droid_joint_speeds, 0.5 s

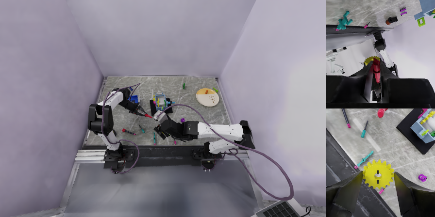R joints 79 72 58 -31 26 15, 124 6 189, 55 55 -63, 77 -63 12, 65. L joints -8 99 70 -69 50 -53, 240 125 158, -19 -74 -64, 80 -50 34, 13. Camera -196 22 937, 53 -3 -85, -2 -100 2

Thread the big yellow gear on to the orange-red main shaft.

[-0.02, -0.01, -0.09, 0.53, 0.00, -0.54, 0.72, 0.00, 0.00, 0.00, 0.00, 0.00, 0.00, 1.00]
